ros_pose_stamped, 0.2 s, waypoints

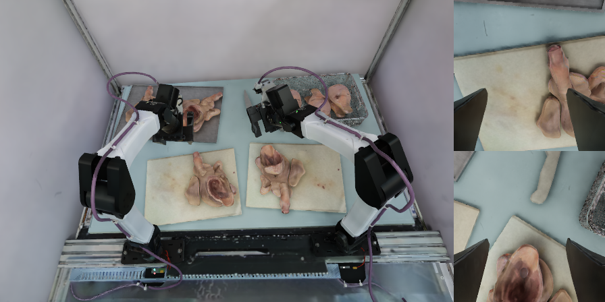R 390 -82 153, 65 34 -68, 44 -90 -2, 83. L 350 226 136, 42 -2 -91, -5 -100 0, 83. Camera -200 16 931, 53 4 -85, -2 -100 -6
right_pose: {position: {x: 0.3902, y: -0.0817, z: 0.1526}, orientation: {x: -0.892, y: -0.206, z: -0.389, w: 0.100}}
right_gripper: {position: 0.0834}
left_pose: {position: {x: 0.3503, y: 0.2258, z: 0.1355}, orientation: {x: 0.977, y: -0.022, z: 0.214, w: 0.003}}
left_gripper: {position: 0.0834}

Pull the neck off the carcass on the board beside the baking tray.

right_pose: {position: {x: 0.3515, y: -0.0654, z: 0.1344}, orientation: {x: -0.911, y: -0.205, z: -0.348, w: 0.087}}
